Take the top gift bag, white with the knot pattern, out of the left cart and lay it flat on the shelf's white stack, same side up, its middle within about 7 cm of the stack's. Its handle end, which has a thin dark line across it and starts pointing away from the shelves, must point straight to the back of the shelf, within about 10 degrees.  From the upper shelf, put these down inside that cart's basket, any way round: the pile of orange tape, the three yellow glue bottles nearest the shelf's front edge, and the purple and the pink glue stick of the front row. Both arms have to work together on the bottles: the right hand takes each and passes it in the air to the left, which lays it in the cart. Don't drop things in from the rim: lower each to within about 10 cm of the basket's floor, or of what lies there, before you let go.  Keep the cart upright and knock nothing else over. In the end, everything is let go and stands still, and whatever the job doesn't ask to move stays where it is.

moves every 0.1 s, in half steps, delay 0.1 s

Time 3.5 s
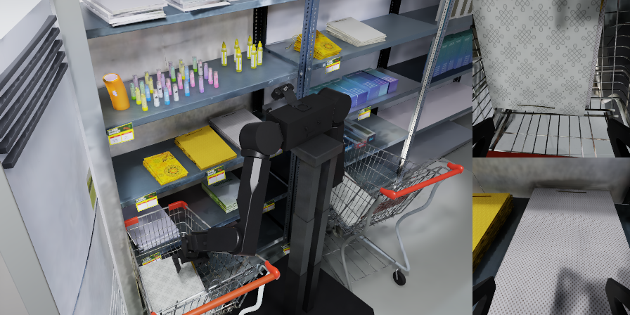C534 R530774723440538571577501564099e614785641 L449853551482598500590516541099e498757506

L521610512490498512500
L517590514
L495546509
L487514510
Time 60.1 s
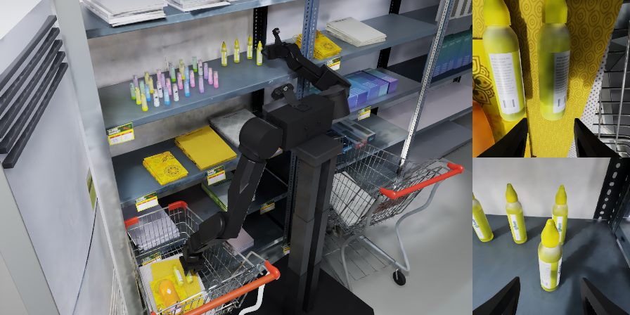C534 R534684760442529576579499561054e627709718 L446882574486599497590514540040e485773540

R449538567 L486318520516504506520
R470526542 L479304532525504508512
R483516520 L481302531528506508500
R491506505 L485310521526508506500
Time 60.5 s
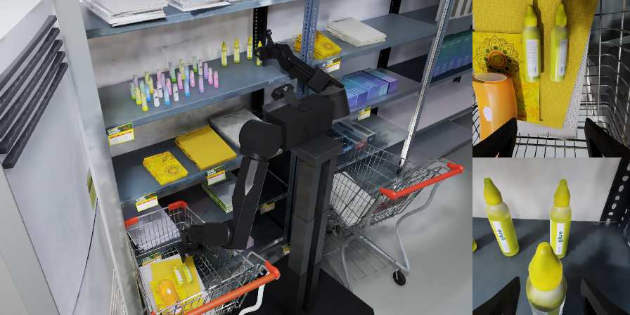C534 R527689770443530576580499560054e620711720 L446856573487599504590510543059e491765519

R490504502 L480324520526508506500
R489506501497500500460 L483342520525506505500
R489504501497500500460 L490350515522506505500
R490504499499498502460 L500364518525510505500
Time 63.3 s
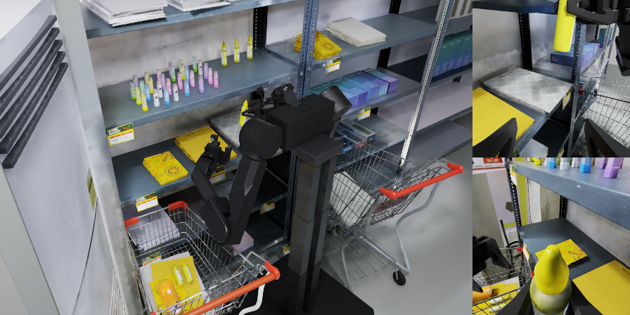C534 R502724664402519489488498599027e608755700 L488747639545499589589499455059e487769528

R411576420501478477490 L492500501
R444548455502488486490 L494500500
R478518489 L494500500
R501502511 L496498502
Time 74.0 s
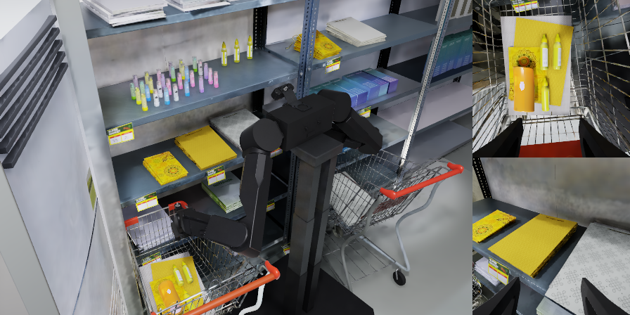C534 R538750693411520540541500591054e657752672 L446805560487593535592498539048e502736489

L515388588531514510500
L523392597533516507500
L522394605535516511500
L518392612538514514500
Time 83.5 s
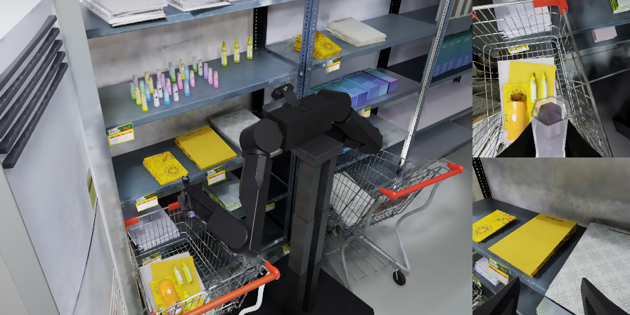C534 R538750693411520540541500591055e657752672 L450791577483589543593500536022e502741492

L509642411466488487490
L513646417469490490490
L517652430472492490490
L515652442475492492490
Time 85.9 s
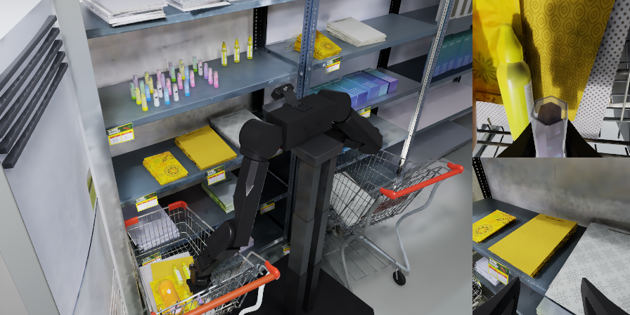C534 R538750693411520540541500591055e657752672 L456888545485599495590515541022e492772528

hold
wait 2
L500500500500500500514
L499500502500500500514
L502500501500500500513
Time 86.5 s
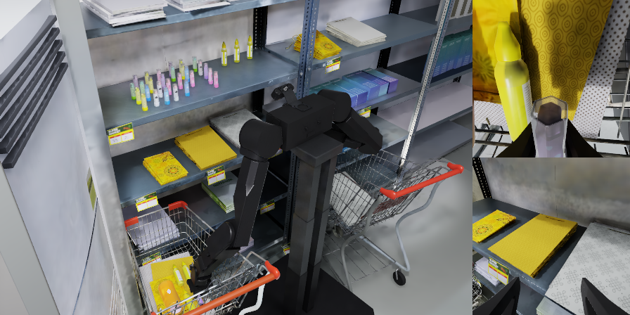C534 R538750693411520540541500591055e657752672 L456889545486599495590515540027e492772528

hold
hold
hold
hold
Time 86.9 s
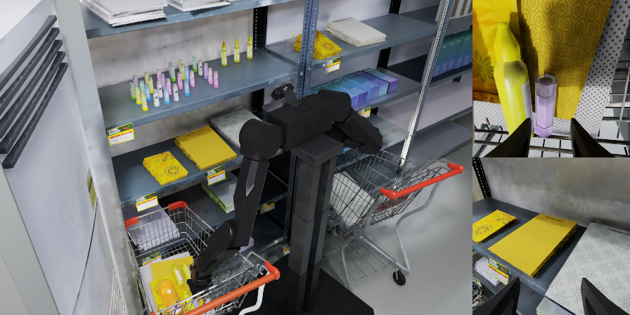C534 R538750693411520540541500591055e657752672 L456889545486599495590515541034e493772527

L503442500
L506384500
L497342510512504505516
L476322522515504507516
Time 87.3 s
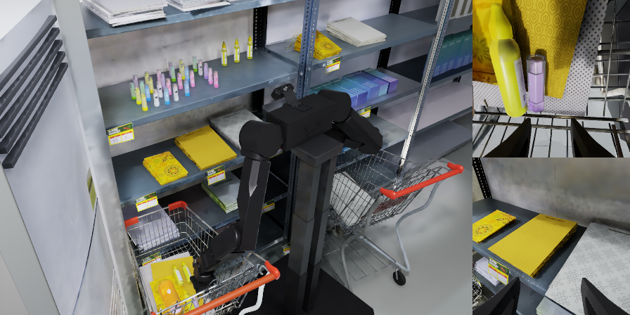C534 R538750693411520540541500591055e657752672 L461880542489599491590513541037e498768518

L462314552524506509510
L464314564529506509500
L465322560529508509500
L465334557530508507500
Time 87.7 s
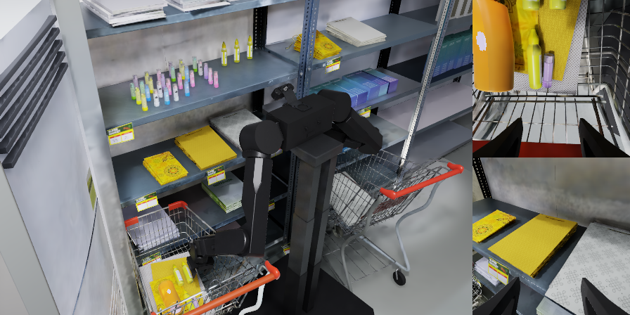C534 R538750693411520540541500591055e657752672 L459849548489599503590509543049e504754501

L469342555529506506500
L472344549525506508500
L480348559528508508500
L487350565529512506500
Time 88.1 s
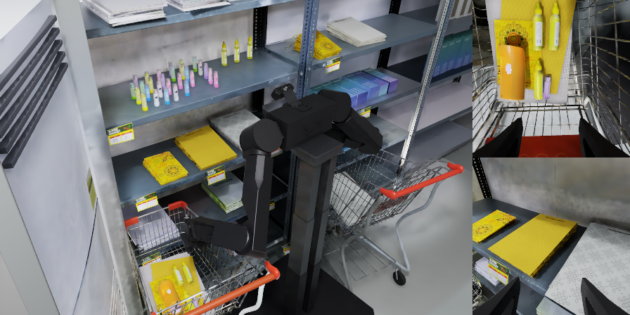C534 R538750693411520540541500591055e657752672 L454821557487597521590502543049e505743492

L492356574532514509500
L496362580532514511500e498480490
L507370592535516511500
L510372600538518511500
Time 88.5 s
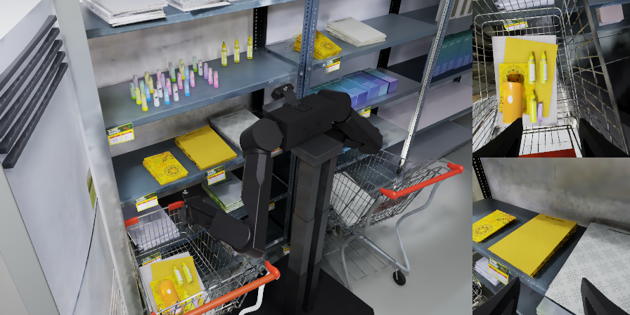C534 R538750693411520540541500591055e657752672 L453797571487590542593497537049e504737489

L514374611541518513500
L508372619543520518500
L515370622545520515500
L517374616542520515500
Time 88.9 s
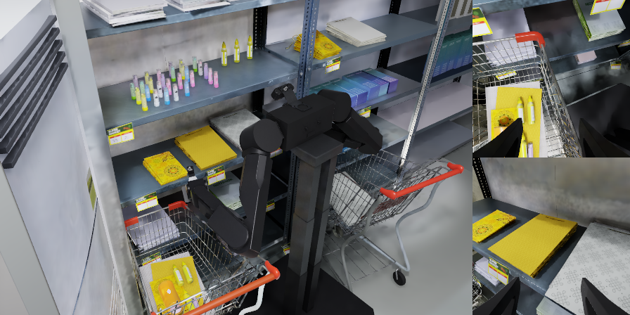C534 R538750693411520540541500591055e657752672 L456776590487575564596494527049e501741492

L522376617544522513500
L526378616544522513500
L525378613541520513500
L531376609541520513500
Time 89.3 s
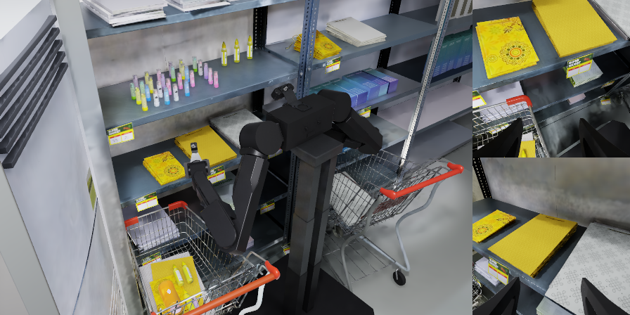C534 R538750693411520540541500591055e657752672 L457755611489554584599495516049e490749502

L536374606539518512500
L542376603536516510500e422550615
L551376601532516509500e422550636
L554376598530512507500
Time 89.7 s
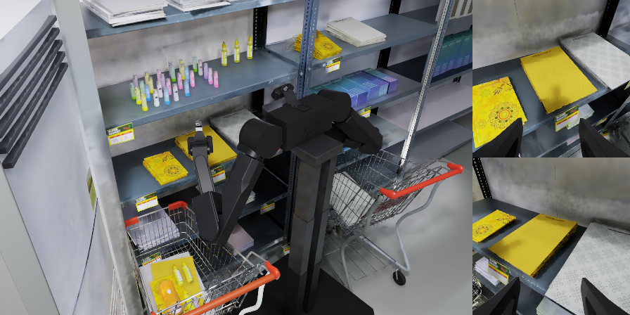C534 R538750693411520540541500591055e657752672 L462733632494532594600497507049e475757521

L558374593526508509500
L563374590524508509500
L571372586523508506500
L568376583522506505500e457476707
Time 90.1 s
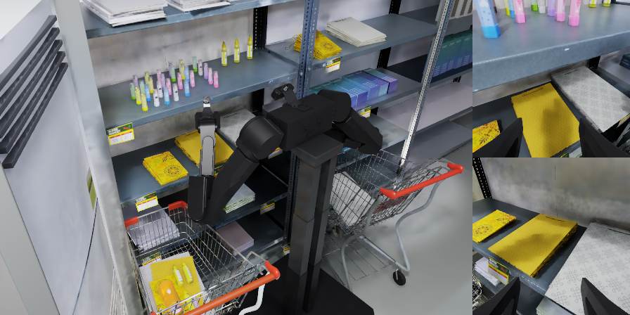C534 R538750693411520540541500591055e657752672 L469712651494519598600499506049e462762554

L561396585516504506500
L546420588507498504500
L523454597497488500500
L511472606493484499500e495440618
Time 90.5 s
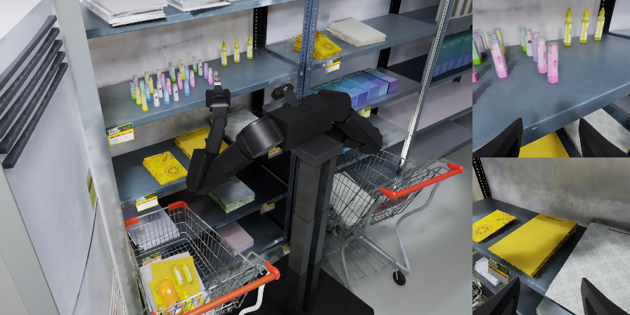C534 R538750693411520540541500591055e657752672 L478694668490510599599501510049e458757589

L507490569491494498500e490458562
L501498527493498502500
L493498502
L494500500
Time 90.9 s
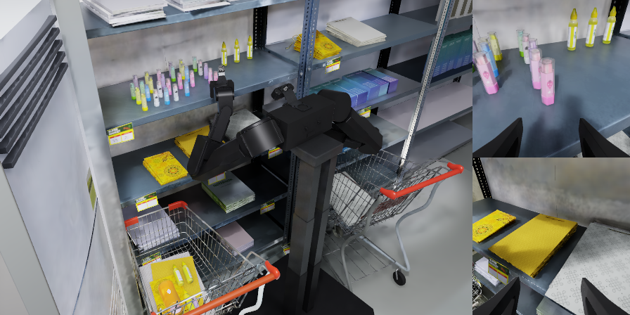C534 R538750693411520540541500591055e657752672 L480692679485514598599501515049e457750603

L493498499
L493498499
L494498500
L497498500
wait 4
L492502528
L486506557
L489514551
L498516553
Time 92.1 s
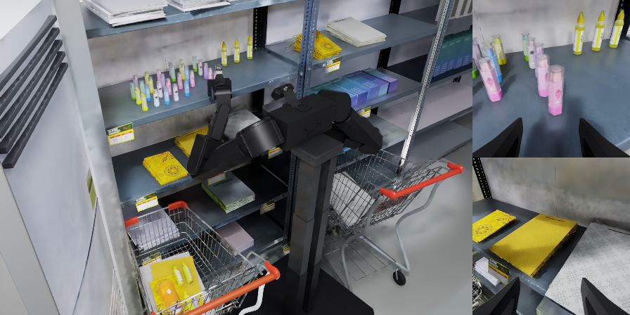C534 R538750693411520540541500591055e657752672 L476692684483513598599500517049e457750604

L501512561e497486516
L498516571e499482523
L496518567
L498518564
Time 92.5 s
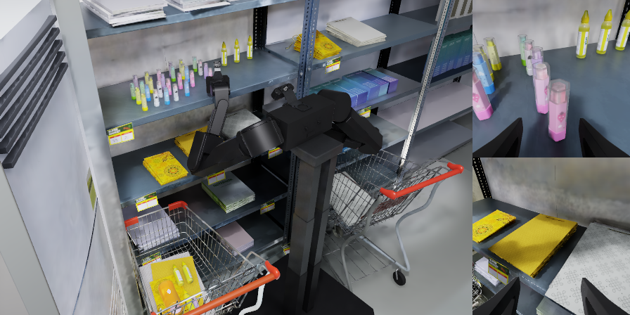C534 R538750693411520540541500591055e657752672 L474693695482513598598501518049e457747607

L505518559
L508512540
L507508519
L511506509
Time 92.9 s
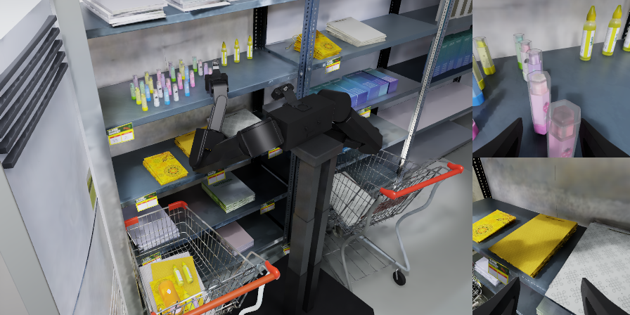C534 R538750693411520540541500591055e657752672 L473695703482514597598500518049e459746610

L512502505
L513502503
L513502503500504500460
L513502503500504500460
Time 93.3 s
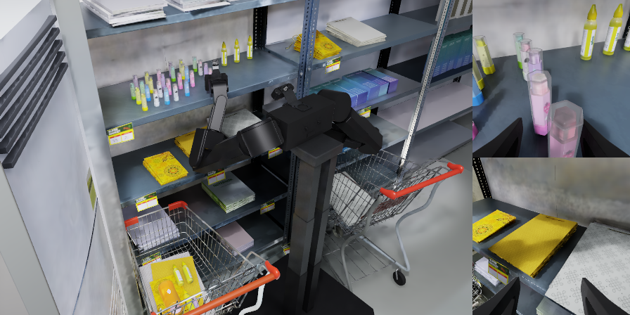C534 R538750693411520540541500591055e657752672 L473695703482514597598500518043e459746611

L510502503500504500464
L507502501500502500479
L504502501500500500479
L503500500500500500479
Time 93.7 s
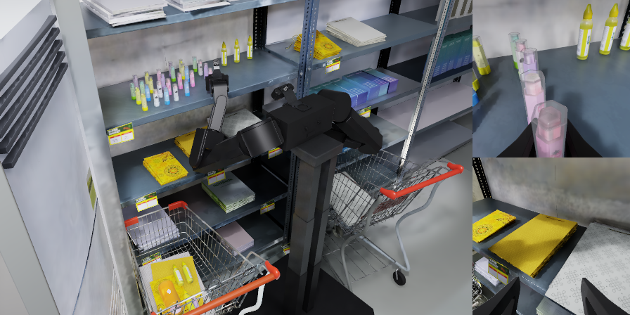C534 R538750693411520540541500591055e657752672 L474696704484514598599500516022e459746611

L502484494
L500468487
L501452483
L505446481
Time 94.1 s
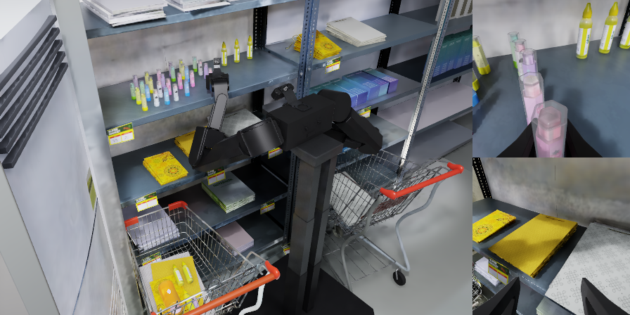C534 R538750693411520540541500591055e657752672 L474694704484517597599501516022e458744612

L507458482507502501490
L505474488507502501490
L502492491
L502492491
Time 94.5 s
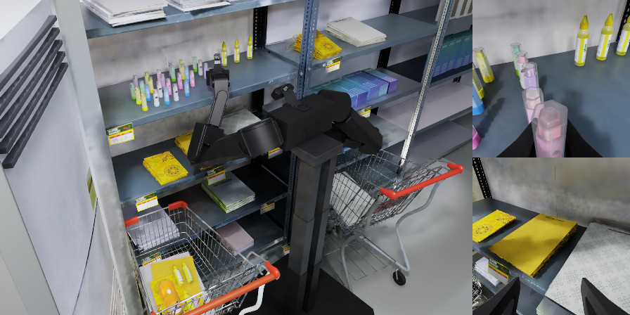C534 R538750693411520540541500591055e657752672 L475689702484516597599501516022e457741614

L501494493
L501492493
L501496493
L501498496
hold
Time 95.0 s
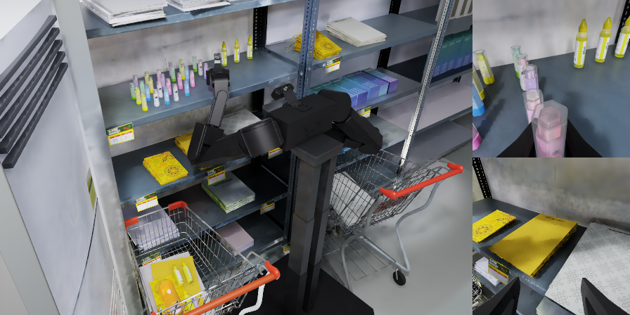C534 R538750693411520540541500591055e657752672 L475688701484514598599501516022e457742614

hold
hold
L508502444501506498490
L517502386503510500490
L515502348509510502490
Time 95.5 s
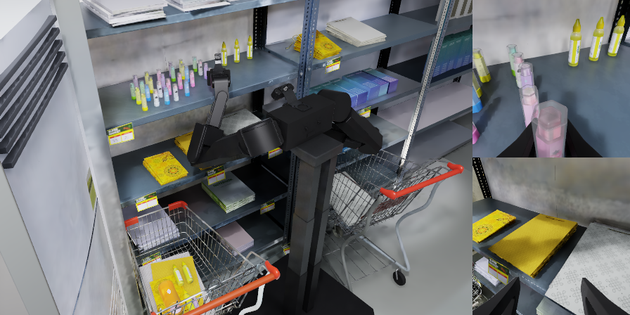C534 R538750693411520540541500591055e657752672 L477687696488514598599500512022e456743611

L519504349509512502490
L510518360506508502490e470526383
L499534371502506504490e471522361
L470576389489500504490
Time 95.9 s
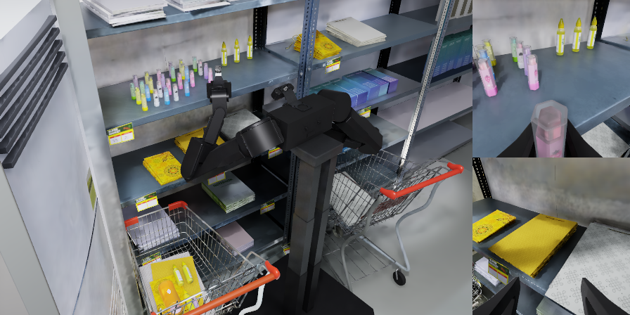C534 R538750693411520540541500591055e657752672 L480689668497511599600499503022e452749590

L455596405484494500490
L443614413478492498490
L443614413479492500490
L437616413477490499490
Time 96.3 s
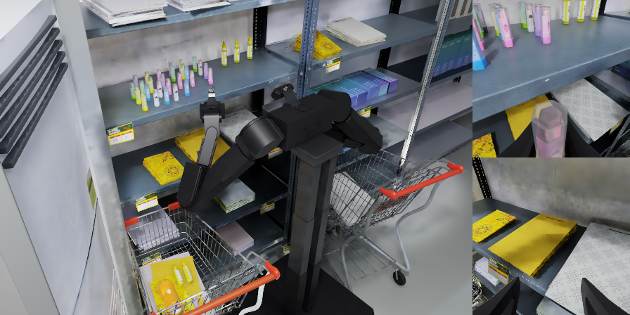C534 R538750693411520540541500591055e657752672 L472707650497519598600500503022e454754555

L441620414474492497490
L437622416473488495490
L433626415468486491490e579468365
L441628411465486489490e578468391
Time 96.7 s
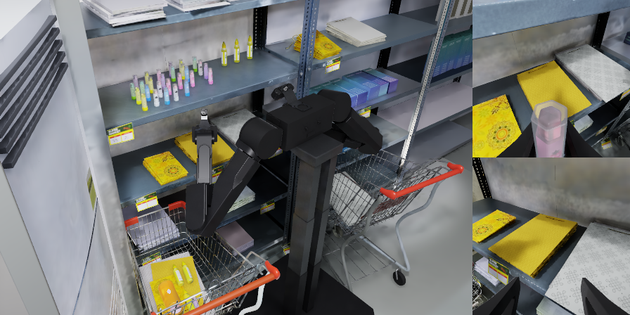C534 R538750693411520540541500591055e657752672 L465728633495533594600501505022e467750520

L442624410466482490490
L451628406462482489490
L455628405458480488490
L460628401455480488490
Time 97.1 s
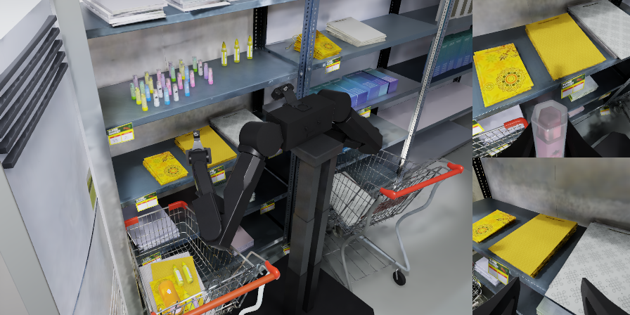C534 R538750693411520540541500591055e657752672 L458750616490553584599497513022e481744503

L466626401455480488490
L468628398455480488490
L470628399456480487490
L472630396456480487490
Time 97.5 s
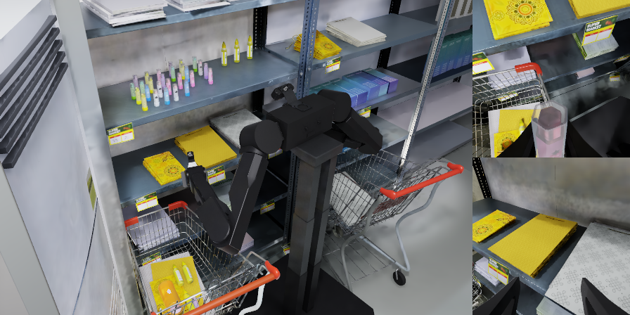C534 R538750693411520540541500591055e657752672 L453771598486575565597496525022e488737495

L475632396456480487490
L484640401458482485490
L489642404459482487490e512516505
L495646415462484489490e510532513
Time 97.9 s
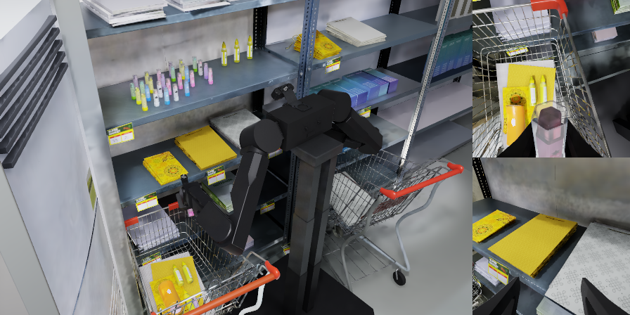C534 R538750693411520540541500591055e657752672 L449793582485590542593500535022e490736493

L498648431468486489490
L500648450472490492490
L498648459476492498490
L511656468480494496490
